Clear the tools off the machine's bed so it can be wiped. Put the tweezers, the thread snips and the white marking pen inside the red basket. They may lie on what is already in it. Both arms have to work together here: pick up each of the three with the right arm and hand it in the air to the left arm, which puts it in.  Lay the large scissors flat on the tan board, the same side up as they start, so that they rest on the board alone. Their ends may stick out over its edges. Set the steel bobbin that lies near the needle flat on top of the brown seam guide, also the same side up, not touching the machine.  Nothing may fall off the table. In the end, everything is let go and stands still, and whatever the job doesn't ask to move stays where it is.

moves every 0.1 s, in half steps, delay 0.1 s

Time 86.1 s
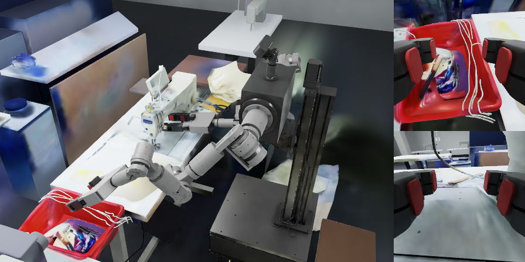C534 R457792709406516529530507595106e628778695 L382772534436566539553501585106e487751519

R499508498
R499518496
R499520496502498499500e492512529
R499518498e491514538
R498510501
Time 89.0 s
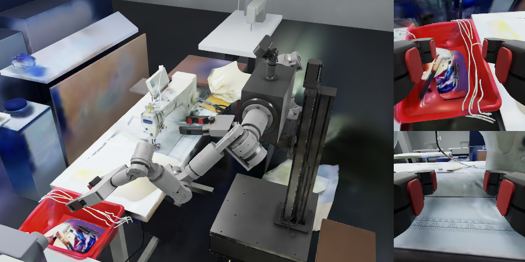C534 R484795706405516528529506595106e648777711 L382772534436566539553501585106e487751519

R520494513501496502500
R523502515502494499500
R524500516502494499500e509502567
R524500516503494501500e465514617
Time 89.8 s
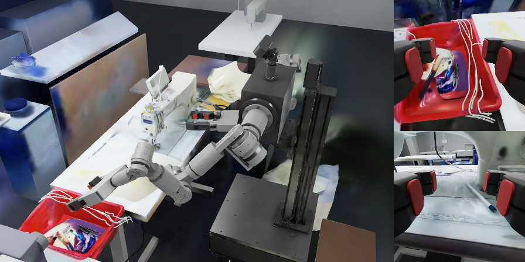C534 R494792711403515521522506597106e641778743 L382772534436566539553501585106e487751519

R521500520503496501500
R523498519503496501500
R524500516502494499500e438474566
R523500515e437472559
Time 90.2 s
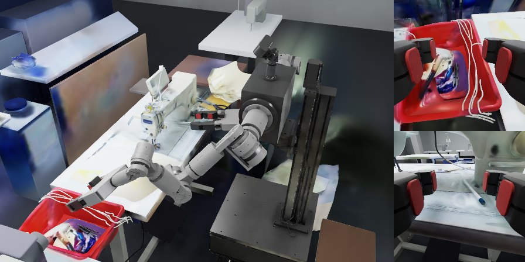C534 R499793714403514518518505598106e630774759 L382772534436566539553501585106e487751519

R521498520501496502500
R517498517501496502500
R519500514503496501500e471476535
R519498514503494501500
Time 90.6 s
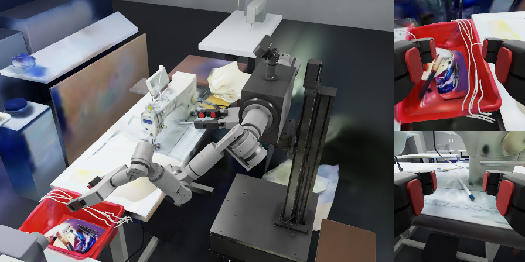C534 R504793717402514515515504599106e621769769 L382772534436566539553501585106e487751519

R518496512
R515500511502496499500
R513500510
R512498508501496502500e501484519
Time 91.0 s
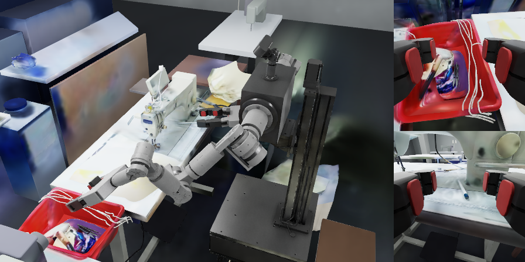C534 R507792720402513511512503599106e617764775 L382772534436566539553501585106e487751519

R512498508
R512500508
R509500507500498500500
R509500505502496499500e489486515
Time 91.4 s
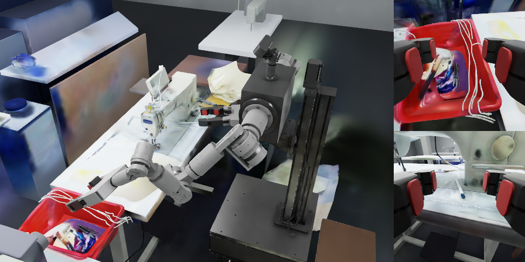C534 R509791722401512510510503599106e617762777 L382772534436566539553501585106e487751519

R507500506e485488512
R507500506
R506500504500498500500
R506500504
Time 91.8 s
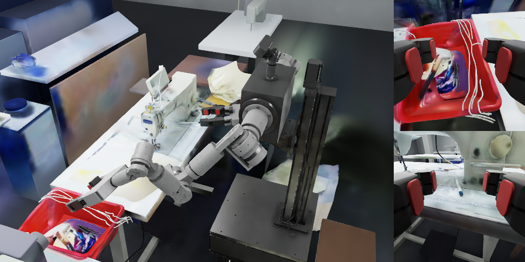C534 R511792722401513508508502600106e616760779 L382772534436566539553501585106e487751519

R506500504
R503500503e483494505
R503500503501498502500e480494504
R503498503
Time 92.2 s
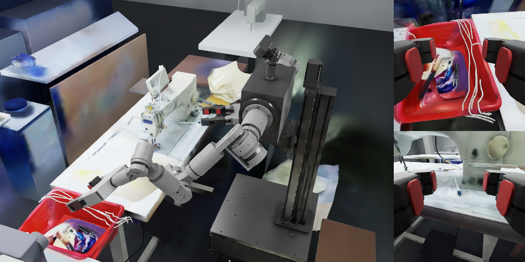C534 R512792723401513508508502600106e615758781 L382772534436566539553501585106e487751519

R503492501503490501500
R503484503505482502500
R501490504503490501500
Re491492504
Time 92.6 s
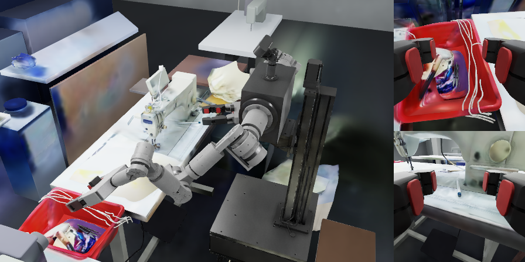C534 R513790723401511500500500600106e614752786 L382772534436566539553501585106e487751519

hold
hold
hold
hold
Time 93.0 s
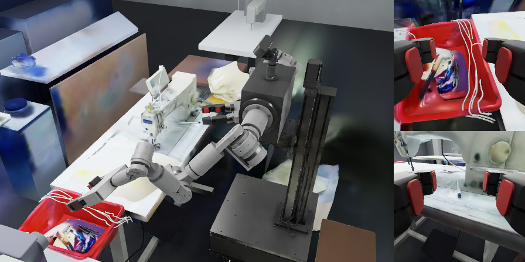C534 R513790724401511500500500600106e613751787 L382772534436566539553501585106e487751519

R489504500500498500460
R477508501501496497460
R475510501501494497488
R475510503501496497494
R477510501501496497507
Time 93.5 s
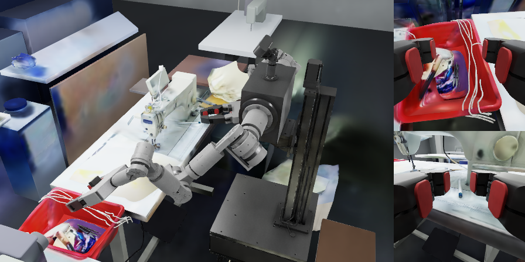C534 R509792723401513496496500600054e611747789 L382772534436566539553501585106e487751519

R477512501499494496500e471476509
R475512501499494496509e470474510
R471508503501496497500
R478508500
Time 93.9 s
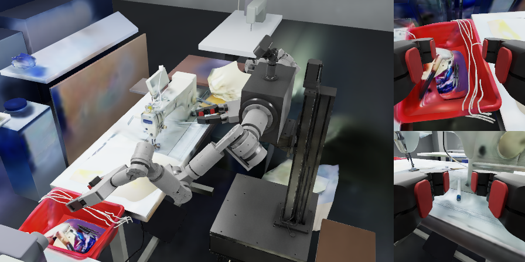C534 R503794724401515493493501600050e607742791 L382772534436566539553501585106e487751519

R483514500501496497506
R483520500500496496500
R483516500
R489516500500498496500e478492498
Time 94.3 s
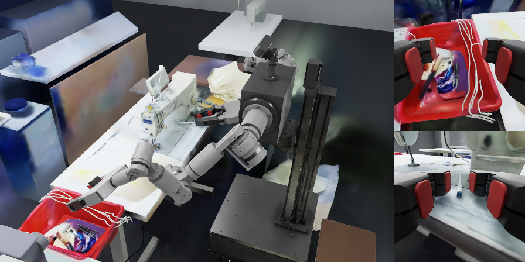C534 R500797723402517490490500600048e604740792 L382772534436566539553501585106e487751519

R494518500500498494506e478490498
R496510500501500497460
R499504498500500500460
R500500500500500500491
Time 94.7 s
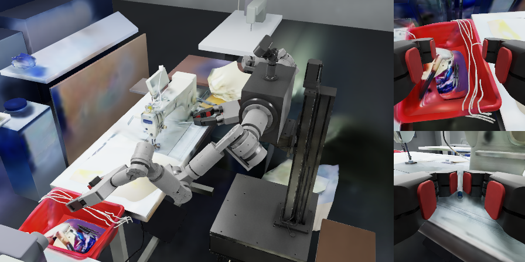C534 R498799724402519490490500599018e601738792 L382772534436566539553501585106e487751519

R500500500500500500483
hold
hold
hold
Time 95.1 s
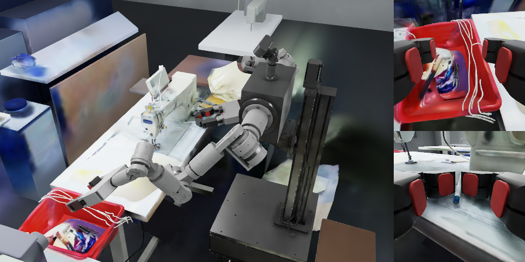C534 R498799724402519490490500599002e601739792 L382772534436566539553501585106e487751519

R501486497500500504498
R501472497500500506498
R505466481498500507498
R510466466499500509498
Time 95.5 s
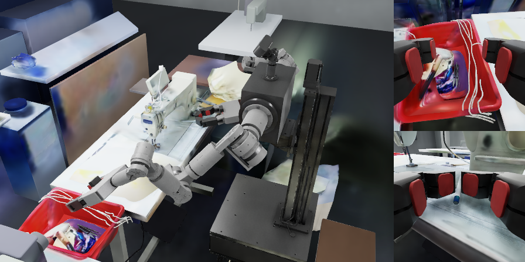C534 R498796723402516490490500600002e602739791 L382772534436566539553501585106e487751519

R507464476499500509498
R503464492499500509498
R502480499
R500494500e490500497
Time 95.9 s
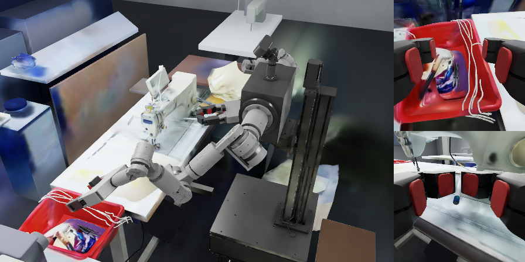C534 R500789719401511490490500599002e601743789 L382772534436566539553501585106e487751519

Re488500498
hold
hold
hold
